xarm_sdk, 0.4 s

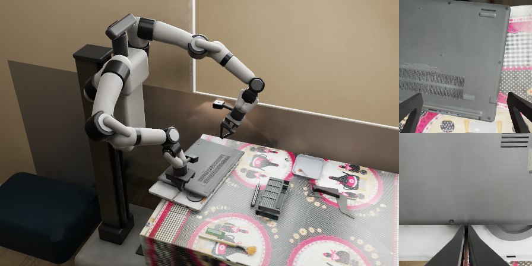R 300 -185 37, 2 7 -100, 98 -18 0, 4. L 391 114 137, -43 -9 -90, 4 99 -12, 90. Camera 825 -1460 1245, -27 78 -56, 94 33 0
right.set_servo_cartesian([300.1, -184.6, 36.6, 179.8, -3.9, 79.5])
right.set_gripper_position(34)
left.set_servo_cartesian([390.5, 114.3, 136.9, -172.4, -24.9, 174.4])
left.set_gripper_position(847)

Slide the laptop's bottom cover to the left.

right.set_servo_cartesian([301.5, -152.5, 37.0, 179.0, -4.8, 80.2])
right.set_gripper_position(0)
left.set_servo_cartesian([398.7, 125.7, 175.3, -171.8, -24.9, 175.5])
left.set_gripper_position(844)
